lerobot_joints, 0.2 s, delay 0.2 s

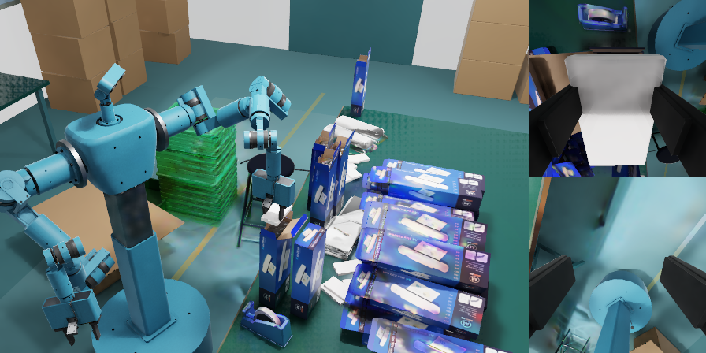R joints 133 -108 91 115 -27 -142 -153, 381 -410 238, 23 0 -97, -63 -76 -15, 72. L joints -35 80 35 -70 -132 80 31, 559 246 439, 0 0 -100, -97 -24 0, 53. Torso joints 259. Base. Head 41 39. Camera 1404 -680 1454, -57 60 -56, 72 69 0
{"right_j1.pos": 132.6, "right_j2.pos": -108.4, "right_j3.pos": 91.0, "right_j4.pos": 114.9, "right_j5.pos": -27.2, "right_j6.pos": -142.0, "right_j7.pos": -153.2, "right_grip.pos": 100, "left_j1.pos": -34.6, "left_j2.pos": 80.1, "left_j3.pos": 35.1, "left_j4.pos": -69.6, "left_j5.pos": -131.9, "left_j6.pos": 79.9, "left_j7.pos": 31.0, "left_grip.pos": 74, "t1.pos": 259.1, "forward.pos": 0.0, "left.pos": 0.0, "turn_left.pos": 0.0, "pan.pos": 41.4, "tilt.pos": 39.1}

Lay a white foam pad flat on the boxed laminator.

{"right_j1.pos": 132.6, "right_j2.pos": -108.4, "right_j3.pos": 91.0, "right_j4.pos": 114.9, "right_j5.pos": -27.2, "right_j6.pos": -142.0, "right_j7.pos": -153.2, "right_grip.pos": 100, "left_j1.pos": -33.7, "left_j2.pos": 79.7, "left_j3.pos": 34.8, "left_j4.pos": -70.0, "left_j5.pos": -131.4, "left_j6.pos": 79.1, "left_j7.pos": 30.7, "left_grip.pos": 66, "t1.pos": 259.1, "forward.pos": 0.0, "left.pos": 0.0, "turn_left.pos": 0.0, "pan.pos": 41.3, "tilt.pos": 39.1}
